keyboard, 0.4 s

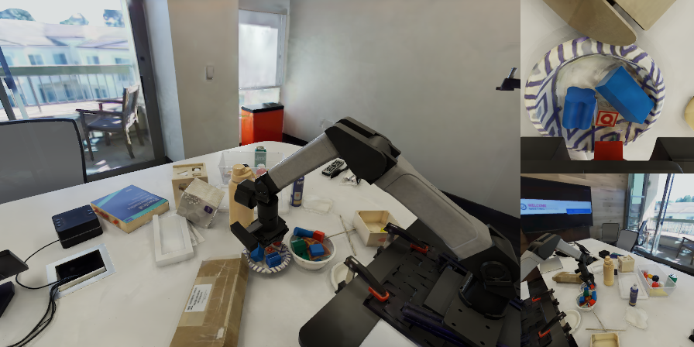R 71 545 628, 4 98 20, -64 -13 76, 25. Camera 621, 1 46 89, 100 -3 0

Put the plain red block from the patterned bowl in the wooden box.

> d22 r54 w5 i1 e8 j3 x25
